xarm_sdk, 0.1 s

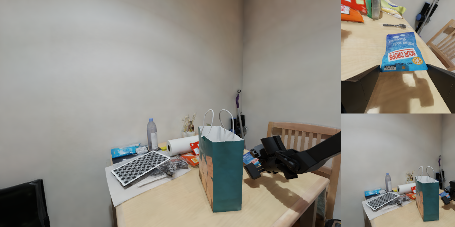R 486 -269 66, 61 -61 -51, -50 -79 35, 80. Camera 257 411 434, 81 -57 -15, -58 -81 -6
arm.set_servo_cartesian([486.4, -268.8, 65.6, 145.8, -51.9, -4.3])
arm.set_gripper_position(791)

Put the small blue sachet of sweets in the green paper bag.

arm.set_servo_cartesian([486.9, -266.2, 73.1, 143.8, -51.1, -1.4])
arm.set_gripper_position(691)
